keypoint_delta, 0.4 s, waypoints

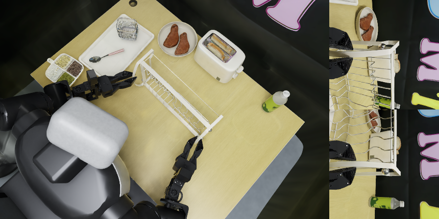R 142 1058 162, 46 23 86, 87 6 -48, 12. L -141 1057 451, 87 23 44, 47 -7 -88, 13. Camera 1228, 0 96 27, 100 0 0

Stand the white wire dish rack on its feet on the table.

R545413511483578469461581480 L542415508467578488478580462
